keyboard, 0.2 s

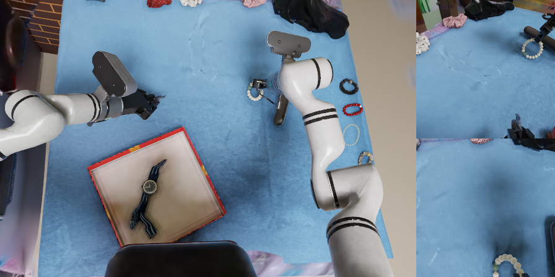R 262 788 377, 4 93 35, 99 0 -12, 6. L -46 747 303, 55 73 40, 59 -1 -81, 16. Camera 851, 13 96 27, 99 -13 0

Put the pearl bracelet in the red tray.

R> a8 r18 s16 x6 L> d1 x16
